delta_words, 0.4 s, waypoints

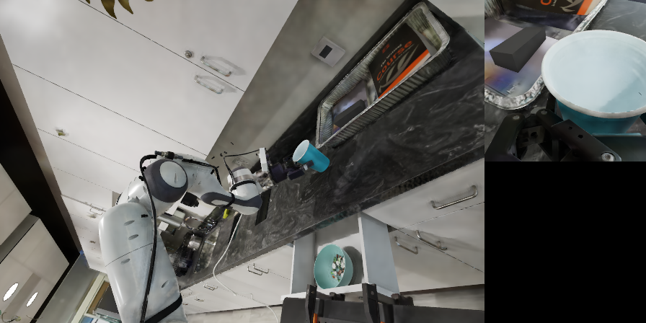R -207 408 826, 86 51 -4, -5 1 -100, 81. Camera 529, -38 20 90, 47 88 0

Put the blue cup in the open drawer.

R left 88 down 13 near 127 cw 14 open 1
